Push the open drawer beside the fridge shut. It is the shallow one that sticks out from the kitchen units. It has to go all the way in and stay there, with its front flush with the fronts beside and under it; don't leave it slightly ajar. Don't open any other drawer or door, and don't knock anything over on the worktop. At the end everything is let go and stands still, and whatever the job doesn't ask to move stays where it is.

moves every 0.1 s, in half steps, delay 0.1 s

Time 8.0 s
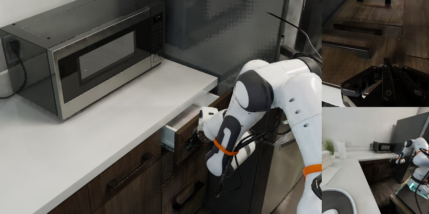C534 R524756567465574558435525428000e572632471

R428500552510490503500
R432500549508490502500
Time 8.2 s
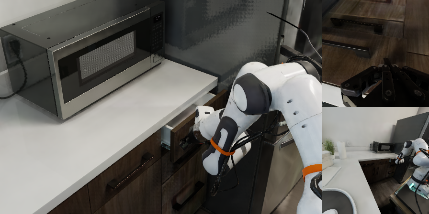C534 R520756570463572559436526428000e571635472

R447500536506492501500
R454500531506492501500
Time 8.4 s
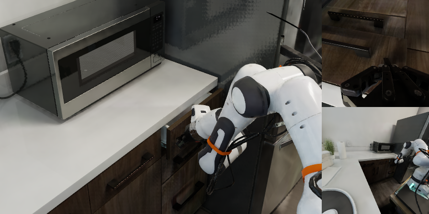C534 R515756574461571560437527427000e571638473

R460500527506494501500
R464502525504494500500
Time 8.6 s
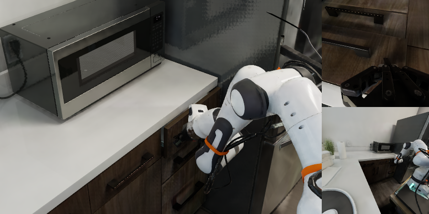C534 R513756575461570560437527427000e570640473

R466502524504494500500
R467502522505494498500
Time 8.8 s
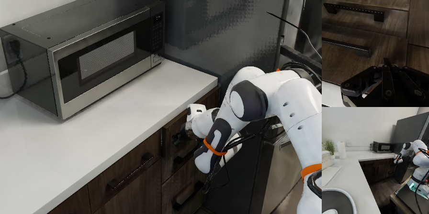C534 R512756577460569560437528427000e570642474

R469502523505494498500
R470502521504494497500e507522508
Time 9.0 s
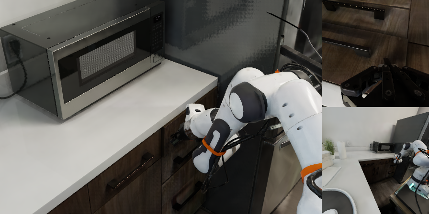C534 R510756578459568561438528427000e570643474

R471502519503494499500e509520509
R477500515
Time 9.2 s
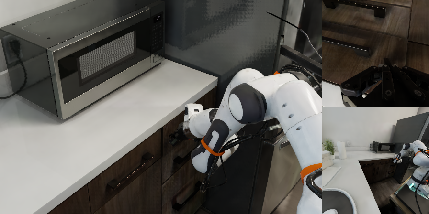C534 R509756579459568561439529426000e570644474

R484498515
R488498510
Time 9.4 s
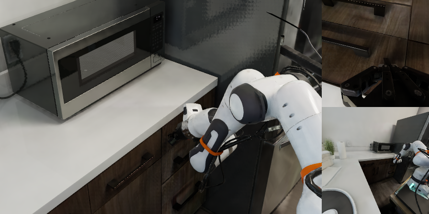C534 R508756579458567561439529426000e570645475

R489498508
R489498508
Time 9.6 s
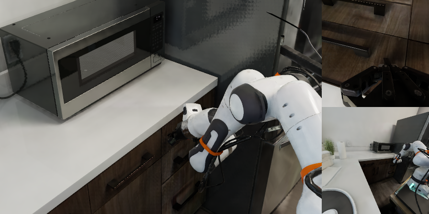C534 R508756579458567561439529426000e570645475

R491498509
R492498507
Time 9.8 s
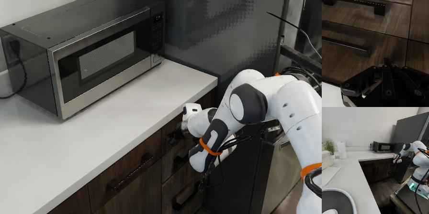C534 R507756579458567561439529426000e570645475

R493498505
R493498505
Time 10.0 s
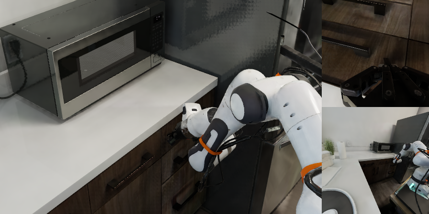C534 R507756580458568561440529426000e571645475

R493498505
R493498505
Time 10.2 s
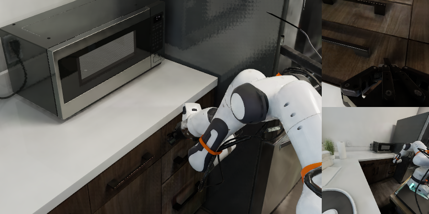C534 R507756580458568560440529426000e571645475

R493498505
R493498505
R493498505
R493498505
R493498505
R493498505
R516468481499500497540
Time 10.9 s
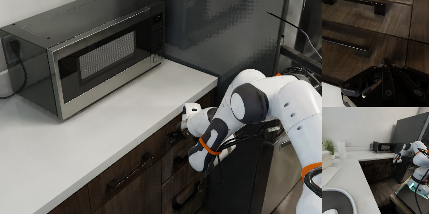C534 R507756580458568560440529426000e571645475

R538436454498500495540
R561406425492500489540
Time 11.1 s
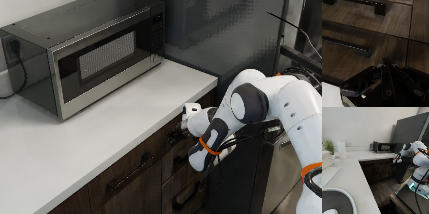C534 R507756580458568561440529426008e571644475

R583382398485500481540
R578404407486500482540
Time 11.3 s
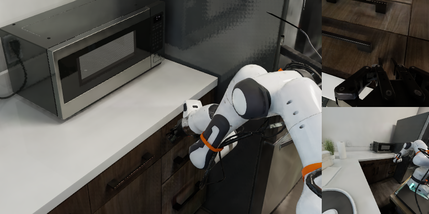C534 R508750578458568560441530425028e572639473

R571436421487502485540
R556468438490504488540
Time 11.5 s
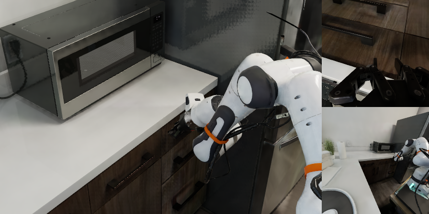C534 R511743574460570559442531424047e574629470

R544494450491504491536
R536504462494502495526
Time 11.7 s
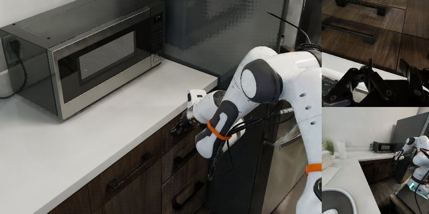C534 R513740571461572558443530424066e575624468

R532504471495502496516
R527500477495502496507
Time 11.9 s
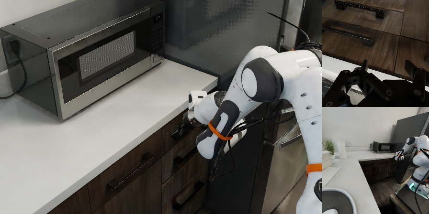C534 R515741570462573557443530424084e575623467

R518496482
R509496486
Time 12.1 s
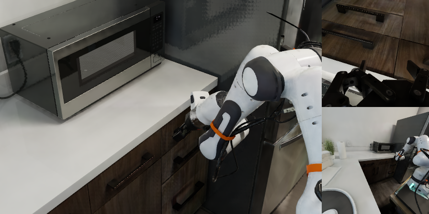C534 R517741568463574557443530424088e575622467

R502498492
R497502496
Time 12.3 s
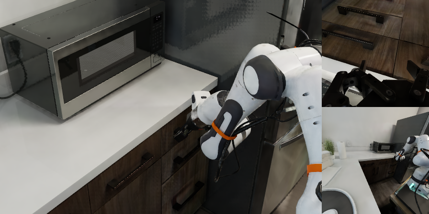C534 R518740567464574556443530424088e575621466

R497504501
R498504504
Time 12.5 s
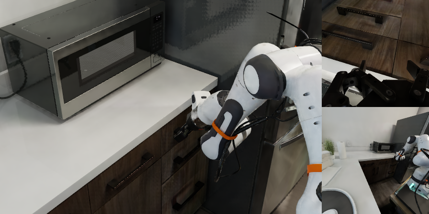C534 R518740566464575556443530424088e575620466

R499504506
R499502506
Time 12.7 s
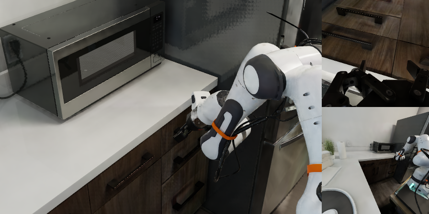C534 R518740566464575556443530424088e575620466

R499502506
R497502505
R497502505
R497502505
R497502505
R497502505
R498504504
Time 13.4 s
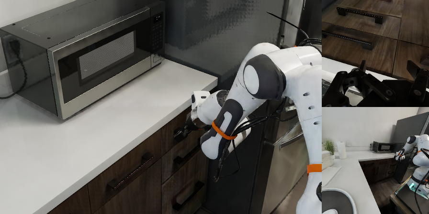C534 R518740567464575556443530424088e575620466

R499504502
R499504502
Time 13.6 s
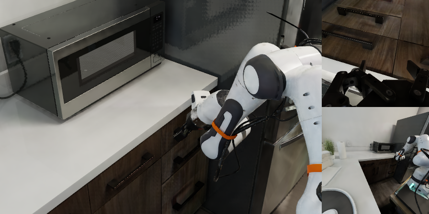C534 R518740567464575556443530424088e575620466

hold
hold
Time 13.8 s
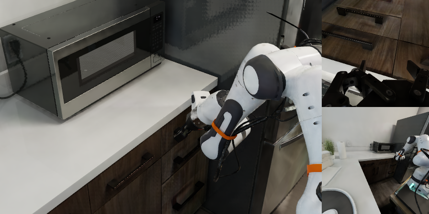C534 R518740567464575556443530424088e575621466

hold
hold
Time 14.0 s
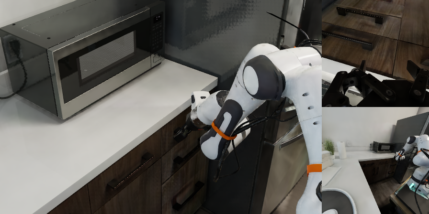C534 R518740567464575556443530424088e575621466

hold
hold
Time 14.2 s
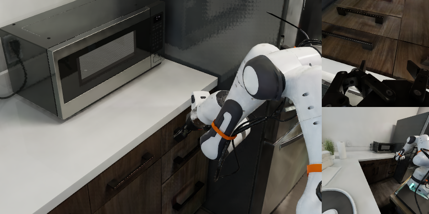C534 R518740567464575556443530424088e575621466

hold
hold
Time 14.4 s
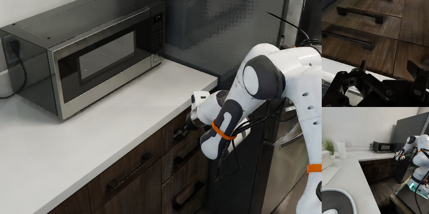C534 R518740567464575556443530424088e575621466

hold
hold
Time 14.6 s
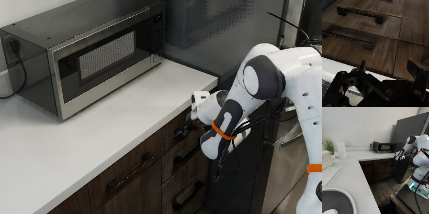C534 R518740567464575556443530424088e575621466

hold
hold
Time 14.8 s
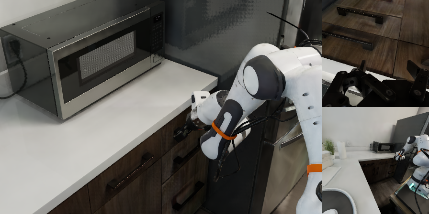C534 R518740567464575556443530424088e575621466

hold
hold
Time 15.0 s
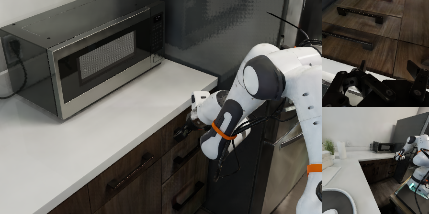C534 R518740567464575556443530424088e575621466

done
